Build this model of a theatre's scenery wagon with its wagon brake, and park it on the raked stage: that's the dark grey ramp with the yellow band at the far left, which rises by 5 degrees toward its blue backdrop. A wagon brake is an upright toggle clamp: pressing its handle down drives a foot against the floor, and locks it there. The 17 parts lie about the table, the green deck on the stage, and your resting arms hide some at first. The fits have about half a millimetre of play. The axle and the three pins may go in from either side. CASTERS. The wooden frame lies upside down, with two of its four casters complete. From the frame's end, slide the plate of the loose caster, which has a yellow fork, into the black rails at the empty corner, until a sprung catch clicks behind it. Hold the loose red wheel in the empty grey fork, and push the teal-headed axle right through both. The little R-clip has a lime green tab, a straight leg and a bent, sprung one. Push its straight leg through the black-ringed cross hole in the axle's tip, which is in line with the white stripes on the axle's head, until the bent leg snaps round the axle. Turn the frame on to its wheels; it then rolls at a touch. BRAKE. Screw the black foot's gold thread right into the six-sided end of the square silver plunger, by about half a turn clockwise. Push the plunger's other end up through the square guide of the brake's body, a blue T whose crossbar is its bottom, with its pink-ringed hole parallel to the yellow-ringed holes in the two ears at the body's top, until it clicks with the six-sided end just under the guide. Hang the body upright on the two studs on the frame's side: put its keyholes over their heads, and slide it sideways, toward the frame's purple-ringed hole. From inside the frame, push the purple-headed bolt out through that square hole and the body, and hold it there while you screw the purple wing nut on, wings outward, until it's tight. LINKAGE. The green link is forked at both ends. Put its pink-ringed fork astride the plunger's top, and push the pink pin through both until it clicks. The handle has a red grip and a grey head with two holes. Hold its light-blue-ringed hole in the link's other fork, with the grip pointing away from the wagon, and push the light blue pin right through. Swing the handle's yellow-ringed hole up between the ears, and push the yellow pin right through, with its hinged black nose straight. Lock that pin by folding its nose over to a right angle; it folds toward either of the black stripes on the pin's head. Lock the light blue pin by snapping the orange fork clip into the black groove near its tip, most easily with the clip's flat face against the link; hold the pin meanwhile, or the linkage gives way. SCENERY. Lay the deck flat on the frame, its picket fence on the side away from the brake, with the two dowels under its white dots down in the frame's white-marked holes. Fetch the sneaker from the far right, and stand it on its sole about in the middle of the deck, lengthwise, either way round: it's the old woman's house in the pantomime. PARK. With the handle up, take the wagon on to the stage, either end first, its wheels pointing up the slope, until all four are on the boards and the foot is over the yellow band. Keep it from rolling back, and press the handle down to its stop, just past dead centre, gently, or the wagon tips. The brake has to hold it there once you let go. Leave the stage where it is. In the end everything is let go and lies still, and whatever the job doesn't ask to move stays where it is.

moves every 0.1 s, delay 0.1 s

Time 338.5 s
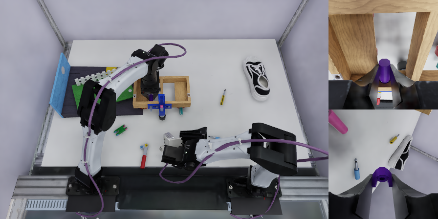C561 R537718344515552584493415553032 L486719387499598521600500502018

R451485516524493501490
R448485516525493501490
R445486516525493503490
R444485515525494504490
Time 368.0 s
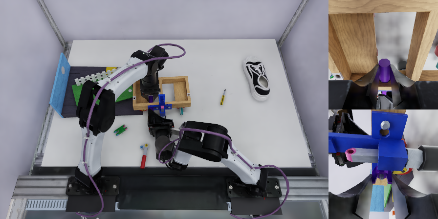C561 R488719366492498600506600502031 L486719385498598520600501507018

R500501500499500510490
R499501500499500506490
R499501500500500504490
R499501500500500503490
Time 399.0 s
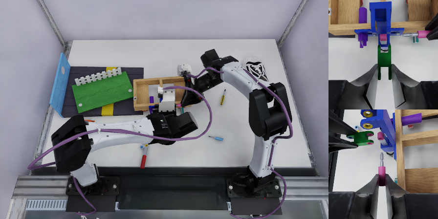C561 R519707370416549476491531595011 L501706356492556583600503508022

hold
hold
hold
hold
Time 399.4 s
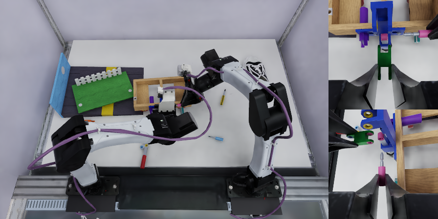C561 R519707370416549476491531595011 L501706356492556582600503508022

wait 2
R499501499 L501501501
R497501499 L501501502
R496502498 L501501504500499499490
R495502498 L502501505
R496502498 L502501504
R498502498 L502501502
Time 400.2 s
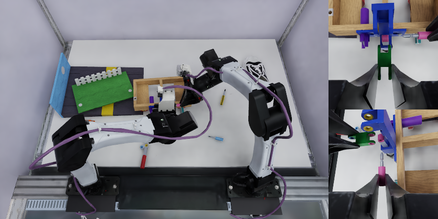C561 R518707370416548476490531595011 L501707356490556582600504509022

R499503498 L503500501
R500503498 L503500501
R500503498 L503500501
R500503497 L503500501
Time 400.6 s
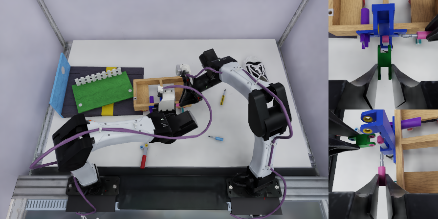C561 R517707370416548476491530595011 L500707357490556582600504509022

R501503496 L503500501
R501503497 L502500501
R502502498
R501499500
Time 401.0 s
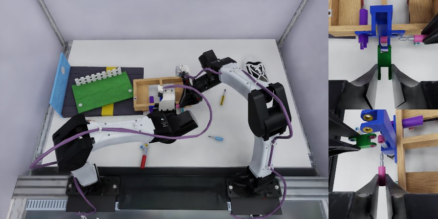C561 R517708369416548476491531595011 L501706357491556583600502509022

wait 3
L498501499500500500490
L497501499
L497501499
L497501499
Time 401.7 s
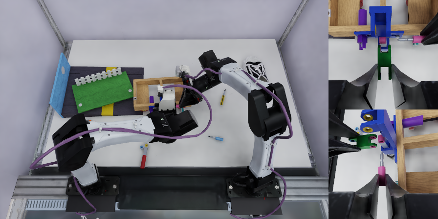C561 R517708369416548476491531595011 L502706357491556583600502509022

L497501499
L497501499
L497501499
L497501499
L497500499
L498499500
L499498500
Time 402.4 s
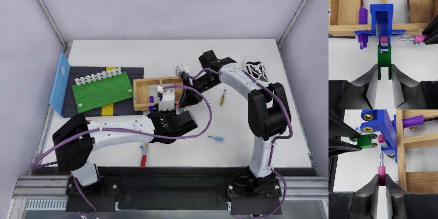C561 R517708369416548475491532594011 L501707357491556582600502509022

L499498500
L499498500
L499497500
L500498500
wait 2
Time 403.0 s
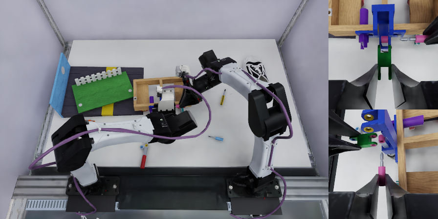C561 R517708369416548476491532594011 L501707357491556583600502509022

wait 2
R499500500 L500500502
R498500500 L500500502
R497500500 L500499503
R496500500 L501499503501500500490
R495500500 L501499504
R494500499501500501490 L502499504
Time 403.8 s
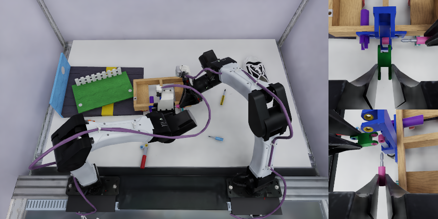C561 R518708369416549476491532594011 L501707357491556583600502510022

R494500500 L501500505
R494500500 L501500506
R494501499 L500500507
R494503499 L500501507
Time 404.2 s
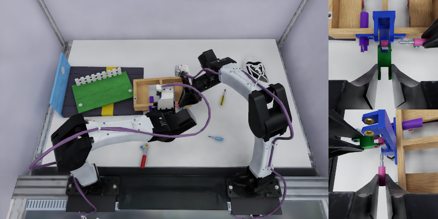C561 R516707369416548476491530595011 L500706359491555583599501510022

R495503498 L501502507
R496503498 L501502506
R497503499 L501503504
R497503499 L501503502
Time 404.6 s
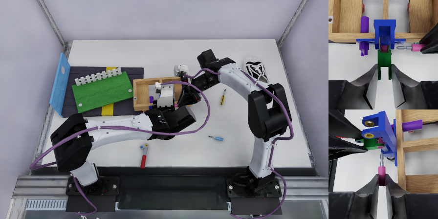C561 R516707369416548476491530595011 L500706361491554583599501510022

R497503499 L501504501
R498503498 L501504500
R499503499 L501504500
L501504500
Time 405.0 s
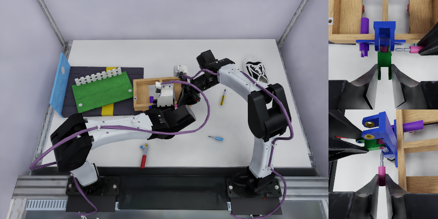C561 R515708369416548476491531595011 L500706361491554583599501510022

L501504500
L501504500
L501503500
L501503500
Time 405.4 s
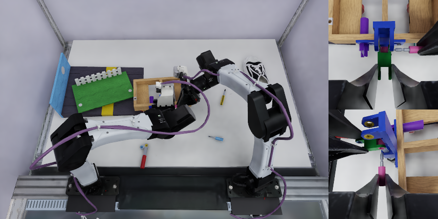C561 R515708369416548476491530595011 L500706361491555583600501510022

L501503500
L500503500
L500502500
hold
hold
